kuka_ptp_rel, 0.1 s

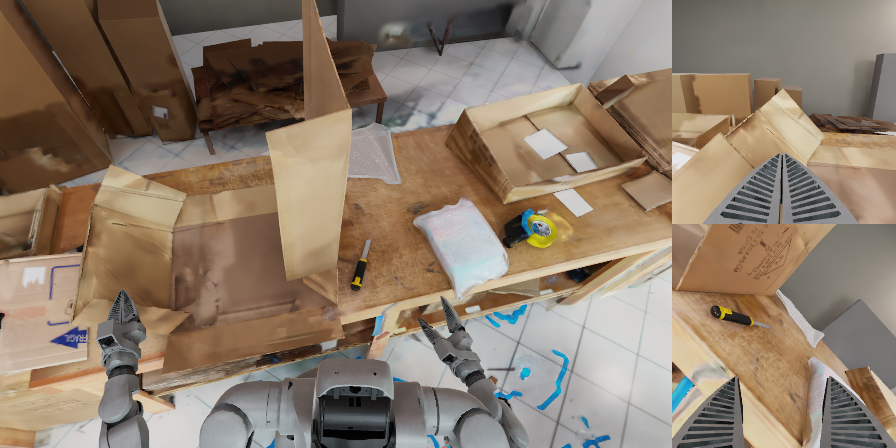R joints -129 -27 30 -140 -14 13 6, 341 -275 137, 90 30 -32, 44 -58 69, 95. L joints 117 7 -66 -139 -58 17 -8, 301 643 276, 90 38 -21, 39 -92 0, 0. Camera -106 42 1309, 55 0 -84, 3 -100 2

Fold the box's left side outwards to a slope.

R: PTP_REL {A1 0.26, A2 -0.38, A3 0.82, A4 0.85, A5 -0.08, A6 0.57, A7 0.13}
R: GRIP(95.7)
L: PTP_REL {A1 -0.16, A2 0.18, A3 -0.02, A4 0.48, A5 0.13, A6 -0.09, A7 -0.05}
